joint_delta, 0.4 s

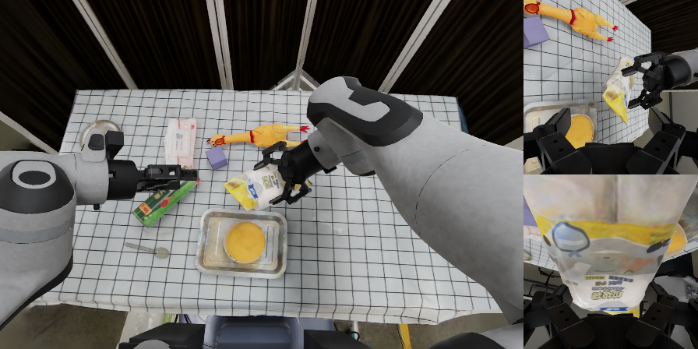R joints 18 14 -9 -127 57 109 -16, 442 -6 182, -32 73 -61, -86 -49 -14, 80. L joints -1 -21 12 -156 -64 123 2, 415 165 264, 26 -77 -59, -1 -61 79, 85. Camera 214 -1 836, 36 1 -93, 5 -100 1

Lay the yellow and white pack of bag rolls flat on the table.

R486539521537627440604460 L490567515528426459455500
